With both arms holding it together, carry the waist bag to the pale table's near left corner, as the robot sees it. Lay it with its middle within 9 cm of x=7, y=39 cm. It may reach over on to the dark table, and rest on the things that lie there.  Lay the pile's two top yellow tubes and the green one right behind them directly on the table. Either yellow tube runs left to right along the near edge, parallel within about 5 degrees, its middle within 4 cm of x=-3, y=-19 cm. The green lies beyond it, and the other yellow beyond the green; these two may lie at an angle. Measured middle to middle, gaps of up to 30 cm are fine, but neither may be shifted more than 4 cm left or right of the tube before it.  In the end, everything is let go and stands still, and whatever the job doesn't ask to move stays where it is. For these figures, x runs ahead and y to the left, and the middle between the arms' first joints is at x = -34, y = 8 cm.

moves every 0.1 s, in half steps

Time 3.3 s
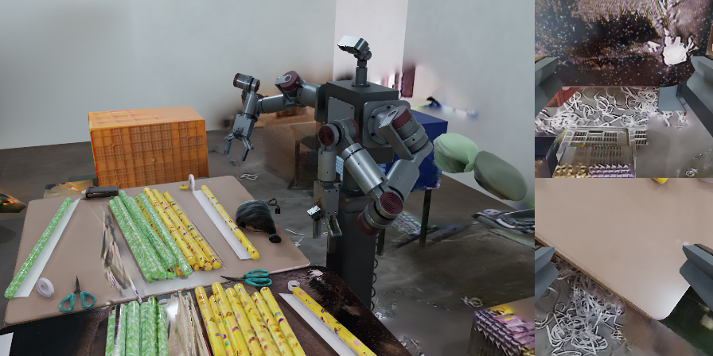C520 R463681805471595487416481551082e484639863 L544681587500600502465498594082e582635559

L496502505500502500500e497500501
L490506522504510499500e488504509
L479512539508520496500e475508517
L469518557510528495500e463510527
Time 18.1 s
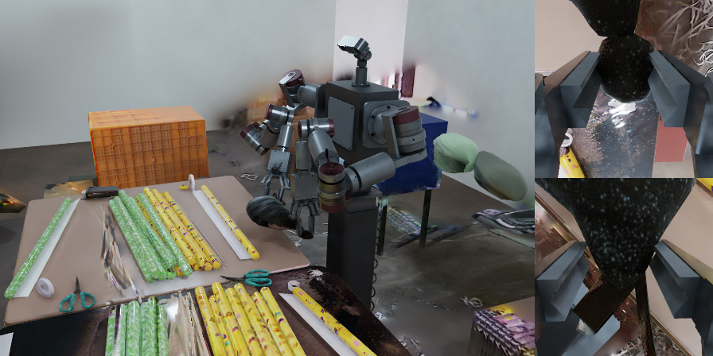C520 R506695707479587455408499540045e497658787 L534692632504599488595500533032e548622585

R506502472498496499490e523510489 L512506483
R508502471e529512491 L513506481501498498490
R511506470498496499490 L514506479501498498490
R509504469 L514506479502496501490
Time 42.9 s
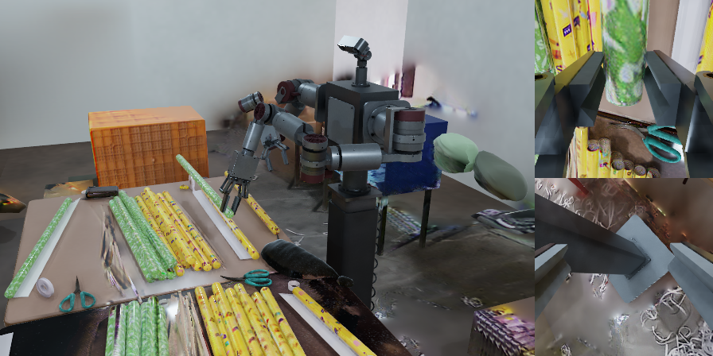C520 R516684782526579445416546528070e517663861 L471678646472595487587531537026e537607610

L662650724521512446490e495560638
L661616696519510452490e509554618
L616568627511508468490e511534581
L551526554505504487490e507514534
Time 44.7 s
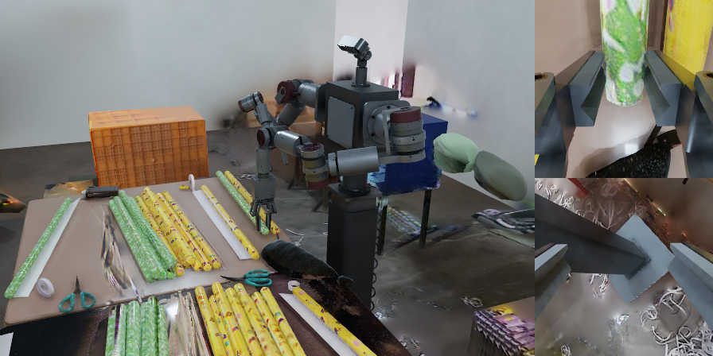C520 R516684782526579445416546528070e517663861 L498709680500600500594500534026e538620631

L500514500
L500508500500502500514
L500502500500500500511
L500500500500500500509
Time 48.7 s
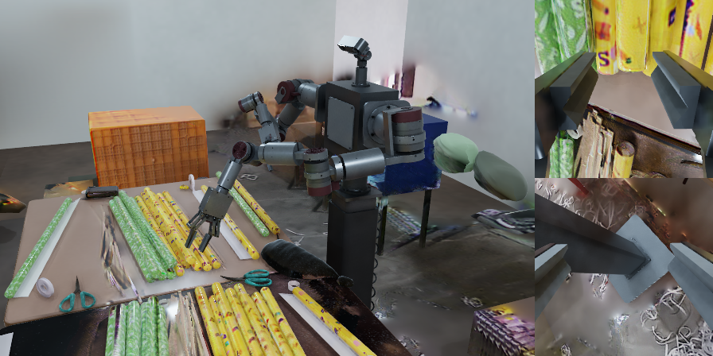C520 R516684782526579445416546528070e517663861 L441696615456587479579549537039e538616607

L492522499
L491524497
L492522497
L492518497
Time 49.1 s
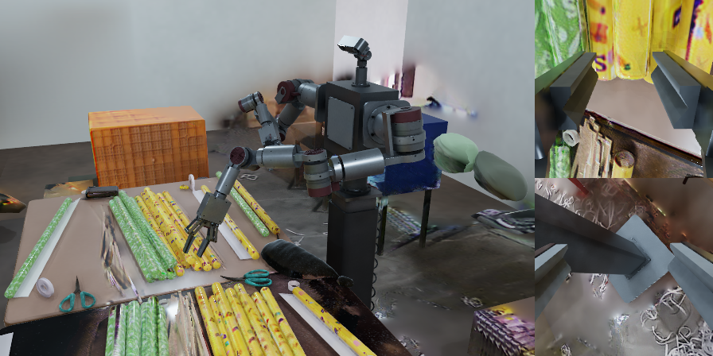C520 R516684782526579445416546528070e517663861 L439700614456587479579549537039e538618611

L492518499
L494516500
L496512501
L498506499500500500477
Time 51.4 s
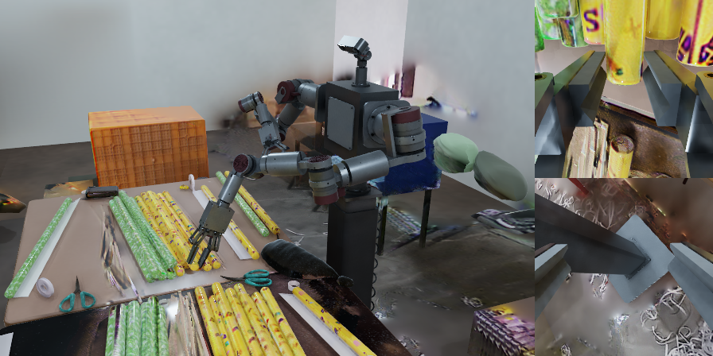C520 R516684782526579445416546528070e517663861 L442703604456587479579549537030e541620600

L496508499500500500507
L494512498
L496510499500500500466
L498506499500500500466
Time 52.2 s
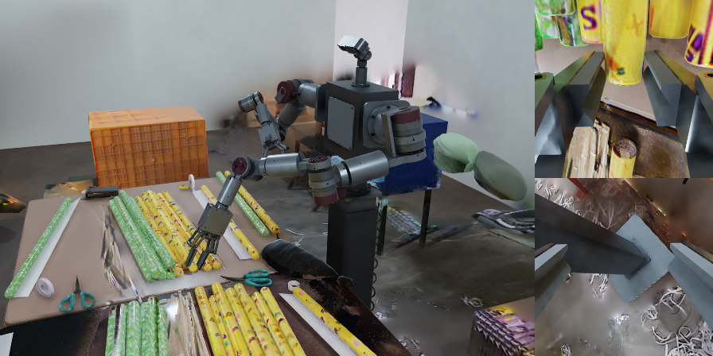C520 R516684782526579445416546528070e517663861 L441705603456587479579549537026e541620601

L500478500
L500466500
L504442506
L511428510
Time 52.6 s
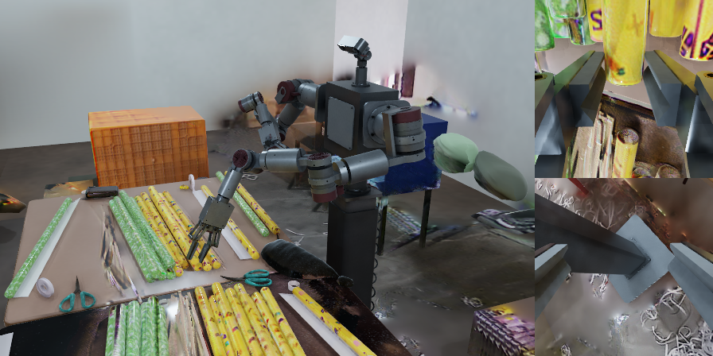C520 R516684782526579445416546528070e517663861 L443697605457588479580548536026e540617599

L522416521
L532410529
L541410540
L546412549
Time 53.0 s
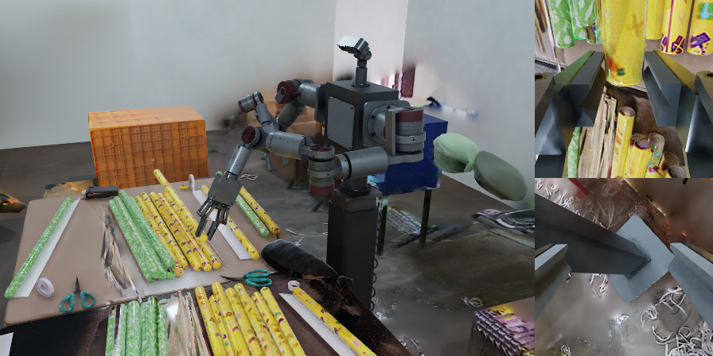C520 R516684782526579445416546528070e517663861 L451680612457588479580548537026e541609595

L552418557
L555422560
L557424565
L559424568
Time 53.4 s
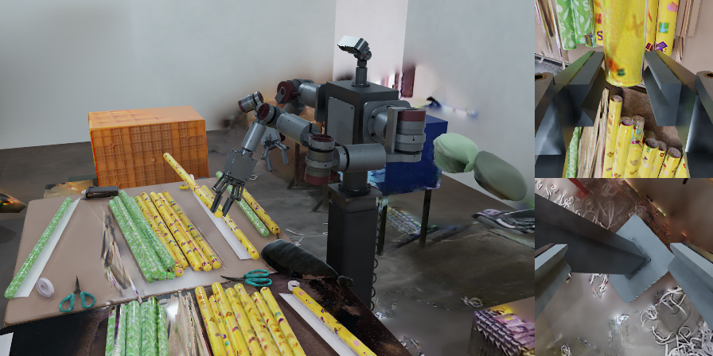C520 R516684782526579445416546528070e517663861 L463665624457587478579548538026e540602595

L532454541
L508484513
hold
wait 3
L501506504501500498490e499502504
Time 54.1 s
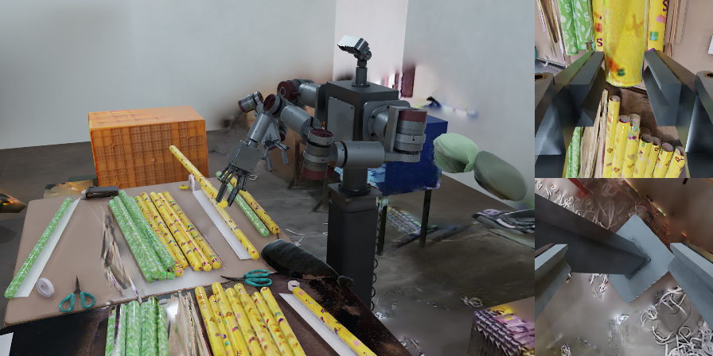C520 R516684782526579445416546528070e517663861 L465660628456587479579549536026e539599598

L506524524503502491490e493506521
L513544547506502483490e487512542
L522562576508504477490e484518562
L532576594510506472490e483522577
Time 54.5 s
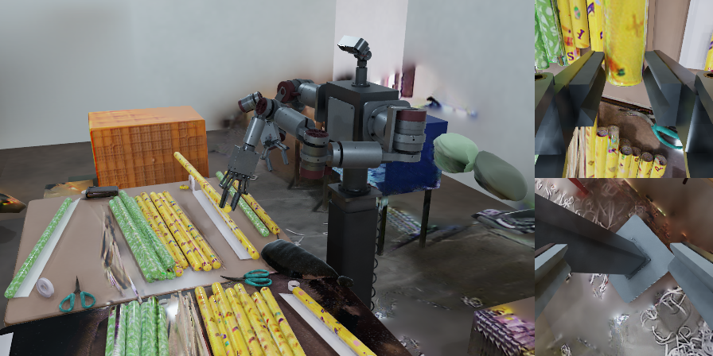C520 R516684782526579445416546528070e517663861 L468670638468593483585536537026e537602606

L546582608511508468490e485526588
L556582616513506469490e492528593
L562578616513506469490e497528590
L563568608512506472490e503526586
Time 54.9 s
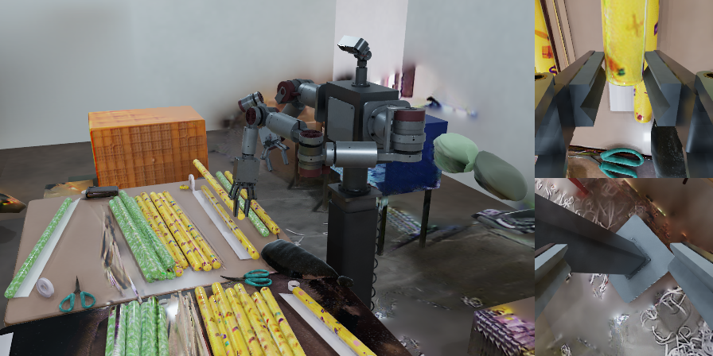C520 R516684782526579445416546528070e517663861 L479686660489599493593513536026e536607624

L560554594513504477490e508522573
L550542573511504483490e508518554
L531524545506502489490e507510534
L514510520e502502518
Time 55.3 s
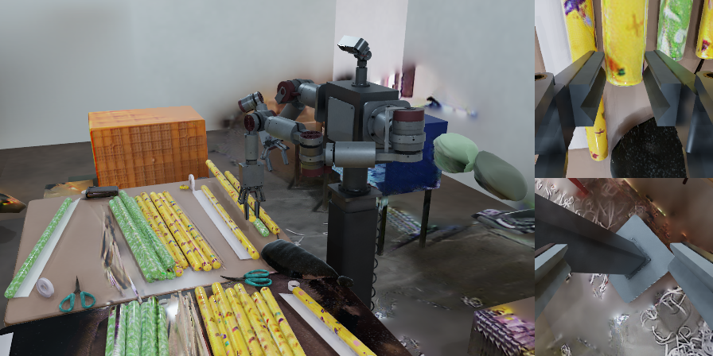C520 R516684782526579445416546528070e517663861 L487694672500600499594501534026e537610634

L504502506
hold
hold
hold
L500512500
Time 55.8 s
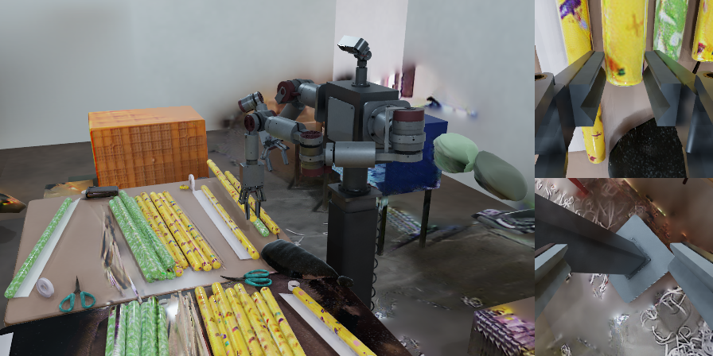C520 R516684782526579445416546528070e517663861 L488694673500600499594500534026e537611634

L498524499
L500530500
L500530500
L500522500
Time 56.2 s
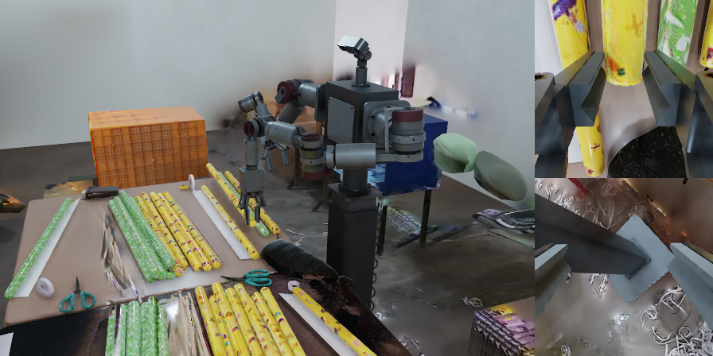C520 R516684782526579445416546528070e517663861 L487699673500600500594500534026e537613634

L502524501
L502528501
L500530500e501502503
L500530500e501500504
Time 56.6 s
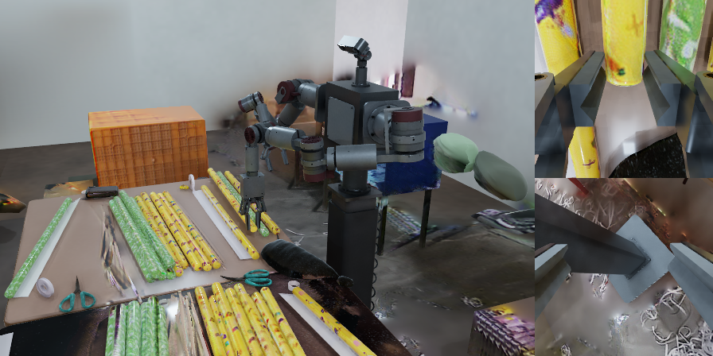C520 R516684782526579445416546528070e517663861 L488705674500600500594500534026e538615635

L499522497
L501520498
L500520500
L500518500
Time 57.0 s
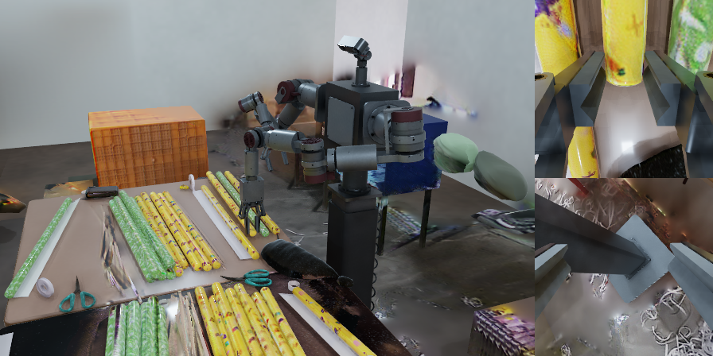C520 R516684782526579445416546528070e517663861 L487709673500600500594500534026e538616635

L502514501
L502508501500500500514
L500502500500500500511
L500500500500500500509
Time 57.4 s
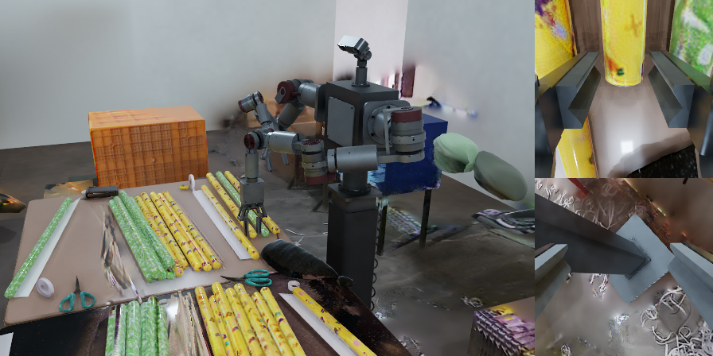C520 R516684782526579445416546528070e517663861 L487710673500600500594500534035e538617636

hold
hold
hold
L500492500
L500484500
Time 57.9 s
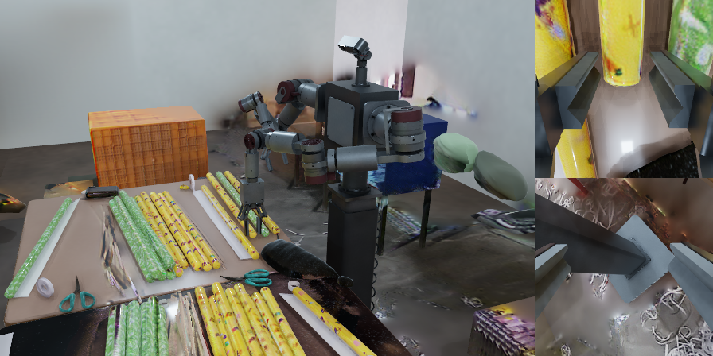C520 R516684782526579445416546528070e517663861 L488710673500600499594500534036e538616635

L500466500500500500508
L498452499500500500508e493460491
L505432491500500500506e488450468
L513416481
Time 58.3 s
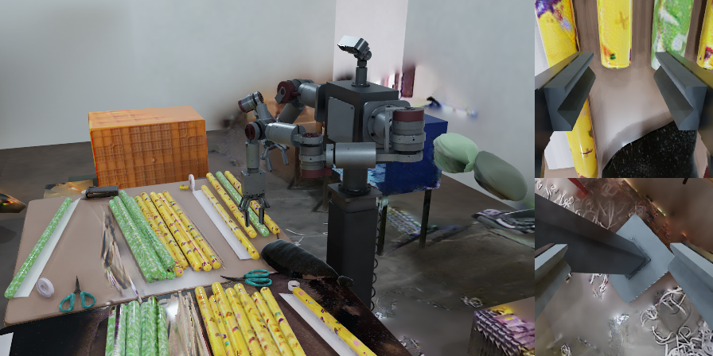C520 R516684782526579445416546528070e517663861 L490699673501600499594499534043e537610631

L530410468
L546410461
L551416452
L556422452
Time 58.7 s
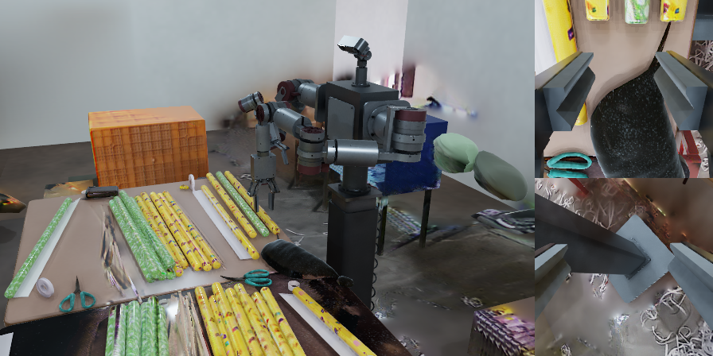C520 R516684782526579445416546528070e517663861 L500682665501600499594500534043e535602616

L530456468
L507486488
hold
hold
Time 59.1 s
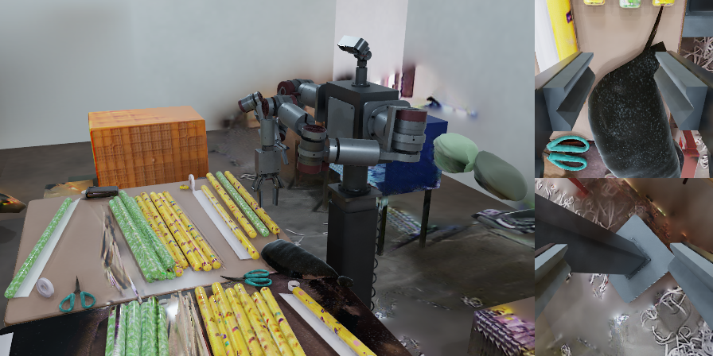C520 R516684782526579445416546528070e517663861 L502678662500600499594500534043e536599611

hold
hold
hold
hold
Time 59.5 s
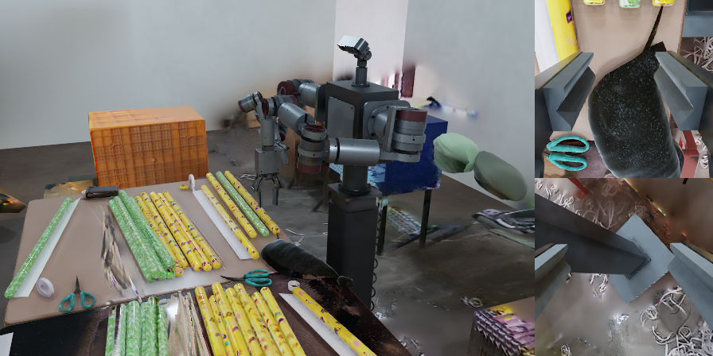C520 R516684782526579445416546528070e517663861 L502678662500600499594500534043e536599611

hold
hold
hold
hold
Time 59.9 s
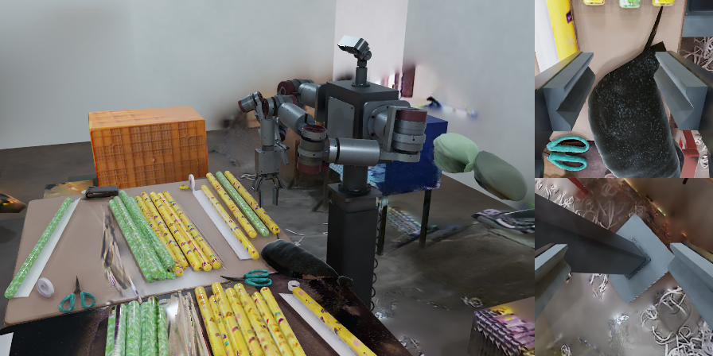C520 R516684782526579445416546528070e517663861 L502678662500600499594500534043e536599611

hold
hold
hold
hold
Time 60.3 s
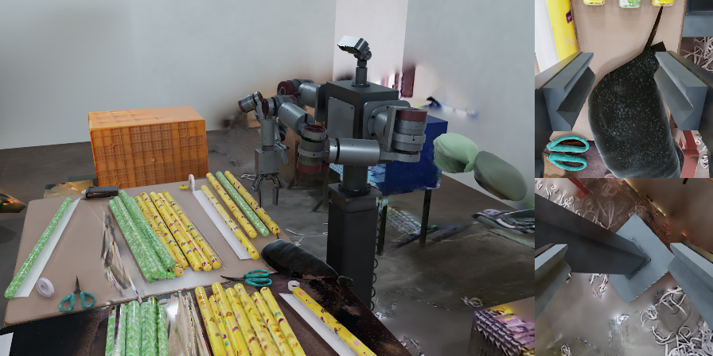C520 R516684782526579445416546528070e517663861 L502678662500600499594500534043e536600611

done
